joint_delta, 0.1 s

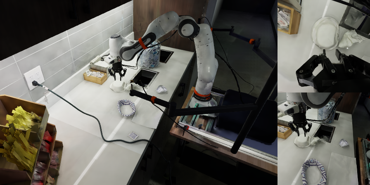R joints 3 20 17 -106 -9 126 -90, 601 198 108, 1 -2 -100, -91 -41 0, 40. Camera -102 1189 928, 37 -70 -62, -88 -48 2

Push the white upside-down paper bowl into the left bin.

R501526504526508497488499
